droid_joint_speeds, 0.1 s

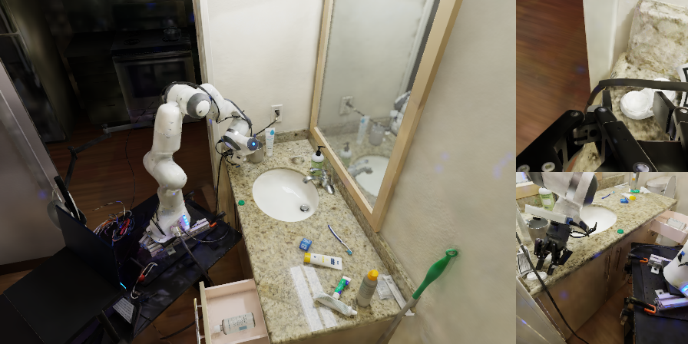R joints -7 17 4 -136 79 131 34, -116 513 30, -74 22 -63, 29 96 0, 44. Camera 1041 -589 1211, -49 58 -64, 76 64 0

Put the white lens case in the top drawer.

[-0.01, 0.00, 0.00, -0.01, 0.00, -0.01, -0.01, 0.50]
